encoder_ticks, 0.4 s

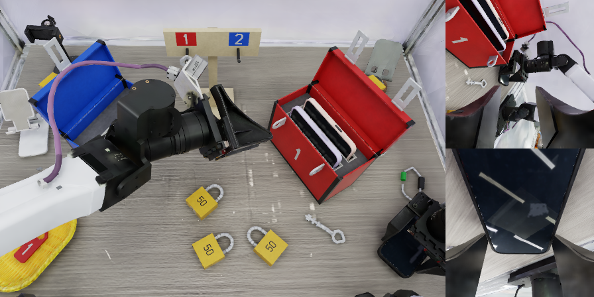R joints -35 82 40 -50 0 15, 143 -393 28, -1 2 -100, -77 -64 0, 76. L joints -41 88 58 15 23 -62, 287 -68 248, 42 -88 -24, -24 -36 90, 43. Camera 5 0 720, 48 -2 -88, -1 -100 2
1646,2981,2508,1484,2050,2219,76,1584,3052,2711,2219,2306,1341,43

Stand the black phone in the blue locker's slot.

1680,2873,2640,1272,1987,2195,36,1617,3088,2875,1904,2384,1479,42
